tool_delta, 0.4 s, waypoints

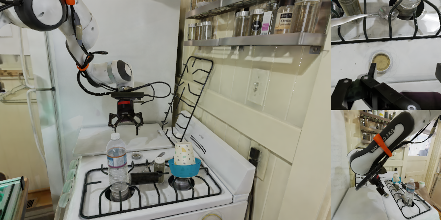R -147 373 758, 14 80 -58, -98 2 -21, 87. Camera 486, 2 31 95, 100 -5 0

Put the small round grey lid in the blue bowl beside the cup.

R492475507506507488500
